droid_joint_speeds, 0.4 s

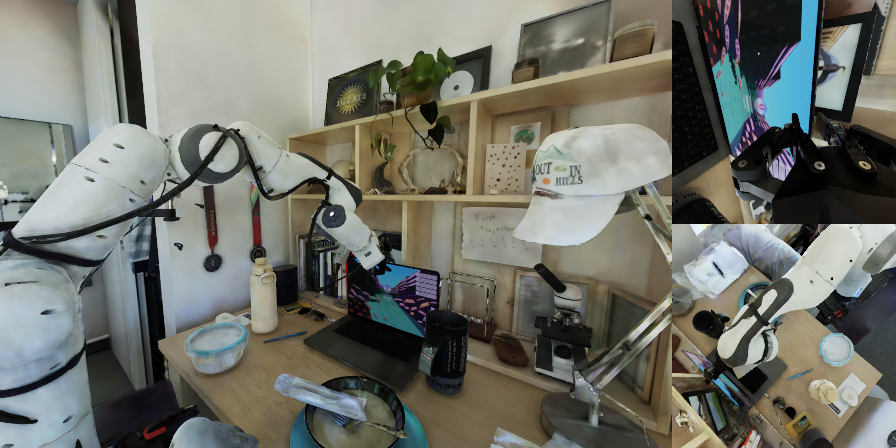R joints 7 34 -1 -90 108 178 -21, 825 5 250, 82 11 -55, 55 10 83, 31. Camera 95 -559 500, 65 75 -12, 75 -66 -1

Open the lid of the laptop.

[0.00, 0.00, 0.00, 0.00, -0.01, -0.01, 0.01, 0.65]
